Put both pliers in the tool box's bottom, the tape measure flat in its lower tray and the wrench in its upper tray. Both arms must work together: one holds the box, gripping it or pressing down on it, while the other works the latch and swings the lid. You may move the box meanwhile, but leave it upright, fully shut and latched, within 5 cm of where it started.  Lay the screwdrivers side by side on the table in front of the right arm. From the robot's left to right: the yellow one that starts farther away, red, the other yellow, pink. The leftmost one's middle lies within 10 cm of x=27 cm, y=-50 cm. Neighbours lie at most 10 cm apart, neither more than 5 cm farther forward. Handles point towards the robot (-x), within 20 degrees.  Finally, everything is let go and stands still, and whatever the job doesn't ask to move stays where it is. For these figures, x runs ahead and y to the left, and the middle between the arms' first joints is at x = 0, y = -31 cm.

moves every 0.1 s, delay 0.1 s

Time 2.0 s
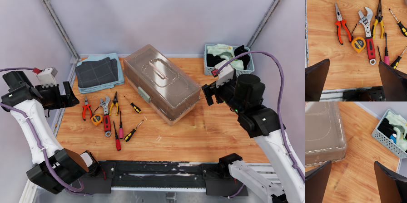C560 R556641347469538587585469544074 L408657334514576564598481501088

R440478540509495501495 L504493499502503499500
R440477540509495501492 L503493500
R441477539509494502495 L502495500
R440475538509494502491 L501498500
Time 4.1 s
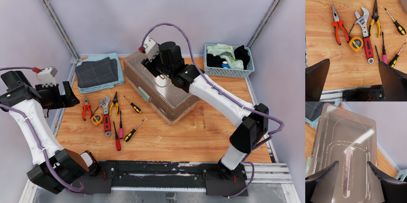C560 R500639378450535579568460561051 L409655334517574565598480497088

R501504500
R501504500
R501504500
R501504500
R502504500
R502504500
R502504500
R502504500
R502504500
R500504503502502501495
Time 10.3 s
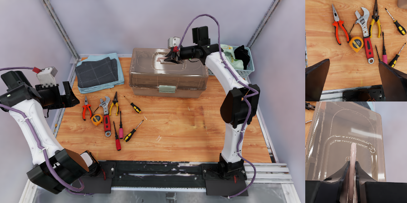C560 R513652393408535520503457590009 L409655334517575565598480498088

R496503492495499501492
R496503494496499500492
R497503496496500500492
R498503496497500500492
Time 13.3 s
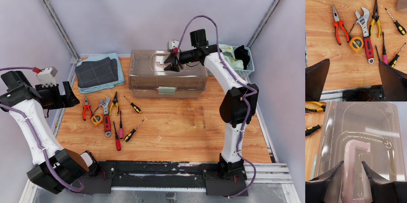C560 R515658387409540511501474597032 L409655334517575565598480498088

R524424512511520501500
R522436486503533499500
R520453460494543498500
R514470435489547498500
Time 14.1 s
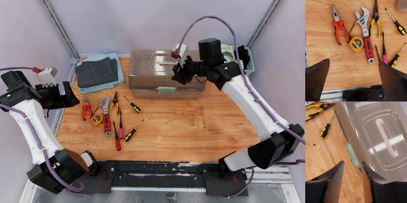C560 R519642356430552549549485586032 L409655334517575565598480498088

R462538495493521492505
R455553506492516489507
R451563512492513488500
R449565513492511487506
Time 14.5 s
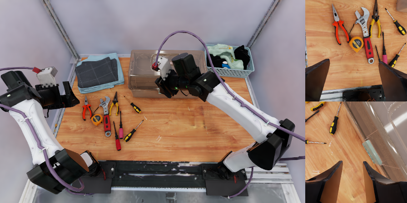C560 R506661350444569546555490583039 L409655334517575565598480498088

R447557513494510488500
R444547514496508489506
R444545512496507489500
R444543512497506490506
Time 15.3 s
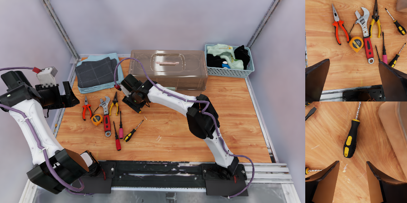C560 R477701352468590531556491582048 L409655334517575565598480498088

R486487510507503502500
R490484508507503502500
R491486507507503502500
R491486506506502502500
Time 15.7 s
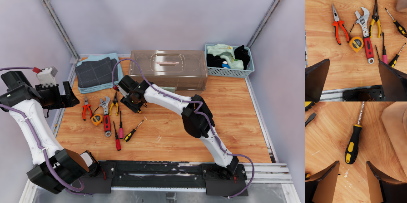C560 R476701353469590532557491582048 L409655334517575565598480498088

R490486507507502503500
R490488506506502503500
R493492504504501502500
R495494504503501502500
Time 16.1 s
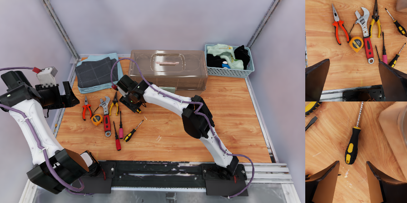C560 R475699353469588535558488581048 L409655334517575565598480498088

R496495505502500502500
R498498504
R499499502
hold
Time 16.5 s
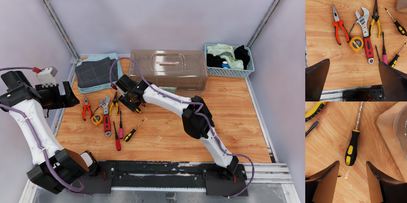C560 R474698354468587537558487580048 L409655334517575565598480498088

hold
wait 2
R497506503501502502500
R494511507502503504500
R496522505502504503500
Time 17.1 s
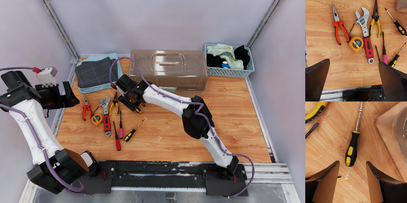C560 R472697355466586539559487580048 L409655334517575565598480498088

R501534502500504500500
R507540499498504497500
R507539498498503497500
R508535498498502496500
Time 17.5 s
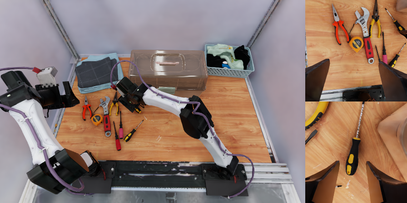C560 R471704356466585540561488578048 L409655334517575565598480498088

R511533497497502496500
R510526497498502496500
R509521497498502497500
R508516497498501497500
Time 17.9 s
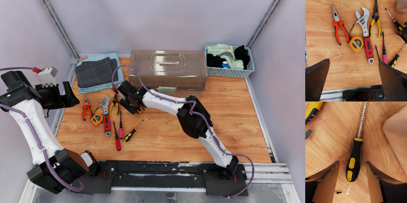C560 R472709355467586539561488578048 L409655334517575565598480498088

R508514498498502497500
R508514497498502497500
R508514496498501497500
R508514496498501497500
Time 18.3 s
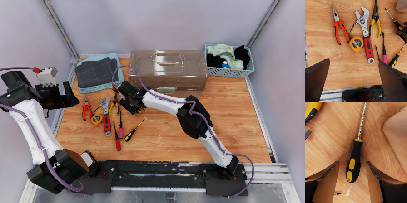C560 R472709355467586540561488578048 L409655334517575565598480498088

R507511497498501497500
R503505499
R503504499
R502504499
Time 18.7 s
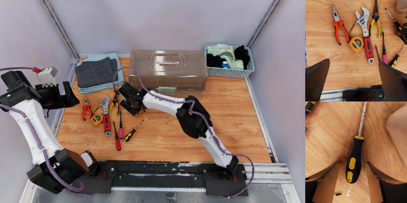C560 R473711355468586539562488578048 L409655334517575565598480498088

R502504499
R502504499
R502504499
R502504499
R502504499
R502504499
R502503499
R502503499
R502503499
R502503499500500499467
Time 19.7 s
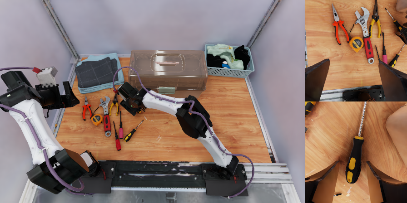C560 R473711355468587539562488578048 L409655334517575565598480498088

R502503499500500499467
R502503499500500499475
R503502499500500499491
R503502499500500499491
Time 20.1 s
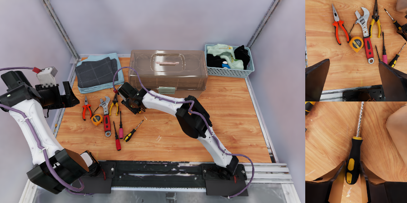C560 R473711355468587539562488578025 L409655334517575565598480498088

R503502499500500499491
R503502499
R503502499
R502502499
R502502499
R503502499
R503502499
R503502499
R502502499
R503502499
R503502499
R503502499
R503502499
R503502499
R512500493497500495490
R521498486494500490490
R518479492496502492490
R513460498499505495490
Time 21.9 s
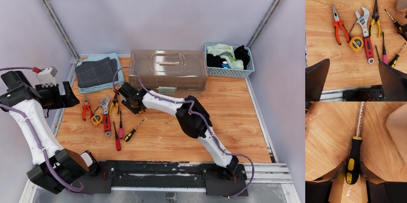C560 R475711354473589537562486578025 L409655334517575565598480498088

R504442505505509505490
R493424511511513516490
R515432494511517516490
R540436475510520514490
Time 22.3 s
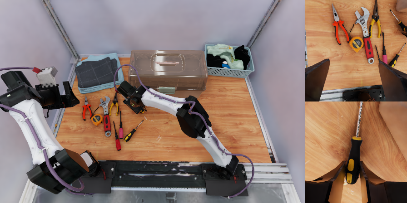C560 R480708353480590539568484572025 L409655334517575565598480498088

R560443461508522512490
R561449458509522512490
R561458458508522510490
R567469456506522506490
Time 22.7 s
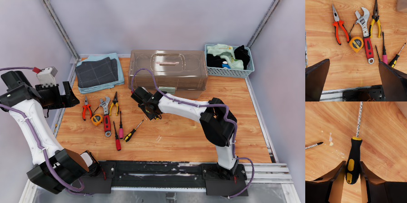C560 R505701338490590543581482556025 L409655334517575565598480498088

R571474458505523505490
R576476460505523504490
R578478464506523505490
R579479469506523505490
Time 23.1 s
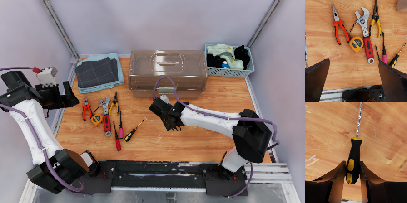C560 R529698323501590545590479539025 L409655334517575565598480498088

R572481480508523508490
R565483489510523510490
R538494499512516513490
R515504507512510515490
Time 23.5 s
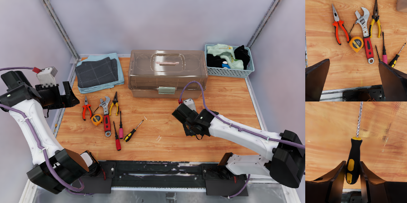C560 R551695318507587548597483517025 L409655334517575565598480498088

R501520506508504511490
R496530505505501508490
R493525505505500507490
R491518507505500507490
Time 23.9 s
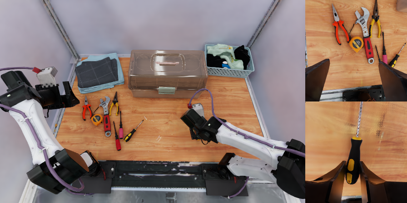C560 R556706315509587548598482513025 L409655334517575565598480498088

R489509508506500508490
R489505508506500508490
R493502505504500506490
R495498502503500505490
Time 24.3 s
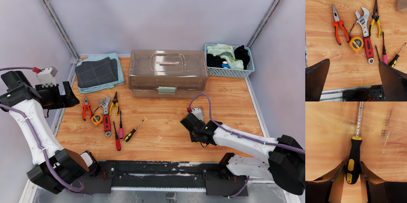C560 R556711315510587548598482513025 L409655334517575565598480498088

R494495503503500505490
R494494504503500505490
R494495504503500505490
R494494504503500505490
R494494504503500505527
R494494504503500505527
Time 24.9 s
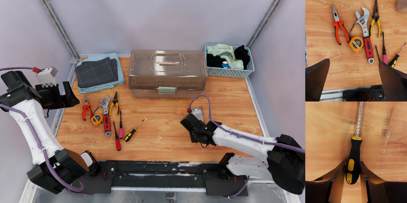C560 R556711315510587548597482513027 L409655334517575565598480498088

R494495504503500505524
R493497502502499505500
R494498501501499504500
R496499500501499503500
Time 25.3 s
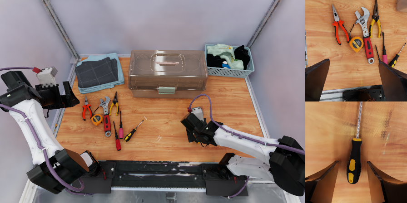C560 R555710316507587550598485513051 L409655334517575565598480498088

R498500500
hold
hold
hold
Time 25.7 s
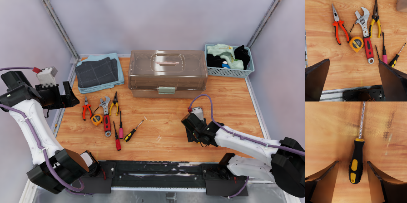C560 R555710316505587550598487513051 L409655334517575565598480498088

hold
R507496493497500496500
R514492486494500493500
R512476488495503495500
R507461494498506498500
R487448506503512506500
R473446512506518512500
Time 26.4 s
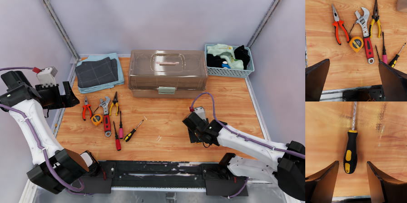C560 R556702314507587548599487510051 L409655334517575565598480498088

R454465508503520511500
R439483503499521509500
R429498500497522506500
R426504501496525506500
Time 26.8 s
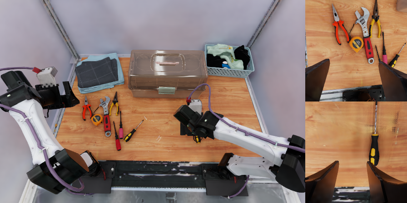C560 R537695316504589546600498496051 L409655334517575565598480498088

R426501503499527507500
R425494506501528509500
R425495505501527508500
R428499504500527507500
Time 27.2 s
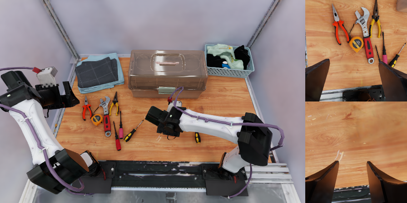C560 R511696317506590542596506474051 L409655334517575565598480498088

R430501502500526505500
R430502501499525505500
R431501501500521505496
R433501501500517506500
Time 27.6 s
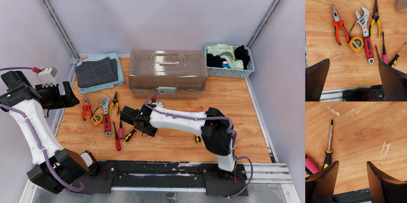C560 R484698320505591542588516454050 L409655334517575565598480498088

R451500499500513504500
R466499498499509503500
R489500495499505499500
R500499495499503497500
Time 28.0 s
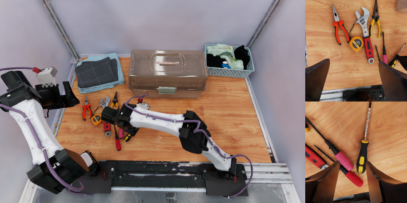C560 R468698322502591542581523446048 L409655334517575565598480498088

R505500494499501496500
R505500494499501496500
R503500494499500497500
R503500494499500497500
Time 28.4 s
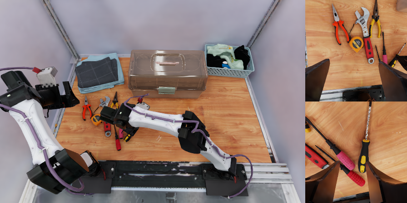C560 R469698321503591542580522445048 L409655334517575565598480498088

R502501495
R502501496
R502501498
hold
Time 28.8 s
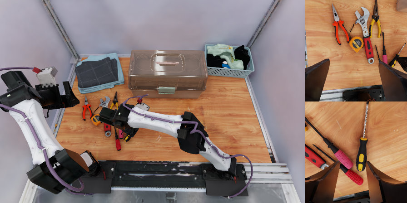C560 R469698320505591541581520445048 L409655334517575565598480498088

hold
hold
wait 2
R497501497501504502500
R495503493501508503500
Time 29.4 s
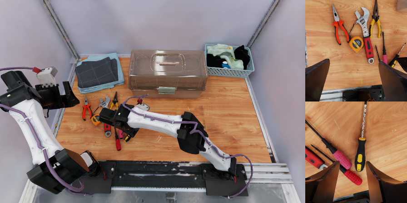C560 R470698320506591541581520444048 L409655334517575565598480498088

R493510486501507503495
R492517481501505502495
R495524486
R500531493
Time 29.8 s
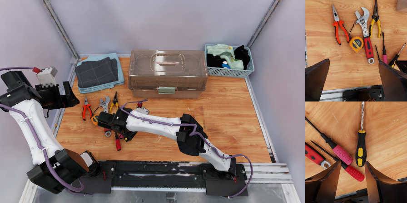C560 R467699315505591541577522441043 L409655334517575565598480498088

R502532501501502498500
R502530504
R502525505501501498500
R504523504
